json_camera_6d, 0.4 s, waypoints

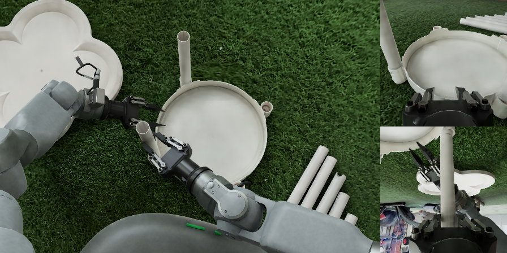R -101 25 1039, -67 -50 55, -69 70 -19, 28. L -82 -25 1265, 83 14 55, 3 96 -29, 41. Camera 1244, 0 -29 -96
{"right": {"position": [-0.101, 0.025, 1.039], "rotation": [0.290, 0.502, 0.815, -0.686, 0.703, -0.188], "gripper": 0.028}, "left": {"position": [-0.082, -0.025, 1.265], "rotation": [0.561, -0.256, -0.787, 0.032, 0.957, -0.289], "gripper": 0.041}}

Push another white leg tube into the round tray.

{"right": {"position": [-0.103, 0.027, 1.044], "rotation": [0.290, 0.501, 0.816, -0.682, 0.706, -0.191], "gripper": 0.000}, "left": {"position": [-0.082, -0.025, 1.264], "rotation": [0.561, -0.256, -0.788, 0.032, 0.957, -0.288], "gripper": 0.042}}
